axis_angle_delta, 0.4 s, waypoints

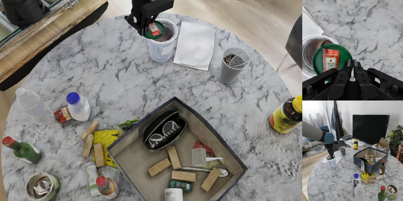R 479 172 185, -3 -8 -100, -26 -96 9, 4. Camera 887 -253 819, -30 34 -89, 75 66 0

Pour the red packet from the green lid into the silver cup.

position: 0.1 0.1 1.2; rotation: -0.97 0.25 0.00 19.6; gripper: 0.0
